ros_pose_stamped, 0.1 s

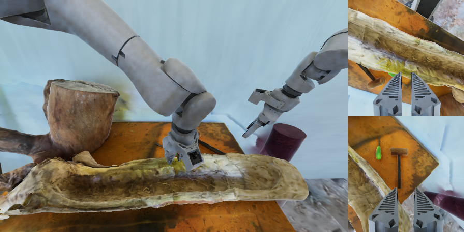R 381 -343 205, 30 17 -94, 74 -66 12, 59. L 244 18 165, 33 11 -94, -42 91 -5, 32. Base. Camera -116 24 581, 86 -1 -50, -1 -100 1
right_pose: {position: {x: 0.3809, y: -0.3432, z: 0.2053}, orientation: {x: -0.895, y: -0.410, z: -0.175, w: 0.013}}
right_gripper: {position: 0.0592}
left_pose: {position: {x: 0.2437, y: 0.0178, z: 0.1652}, orientation: {x: -0.217, y: 0.960, z: 0.015, w: 0.177}}
left_gripper: {position: 0.0317}
base: {forward: 0.0000, left: 0.0000, turn_left: 0.000}

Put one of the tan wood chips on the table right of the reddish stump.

right_pose: {position: {x: 0.3812, y: -0.3430, z: 0.2055}, orientation: {x: -0.895, y: -0.410, z: -0.176, w: 0.013}}
right_gripper: {position: 0.0604}
left_pose: {position: {x: 0.2411, y: 0.0197, z: 0.1507}, orientation: {x: -0.211, y: 0.960, z: 0.020, w: 0.180}}
left_gripper: {position: 0.0319}
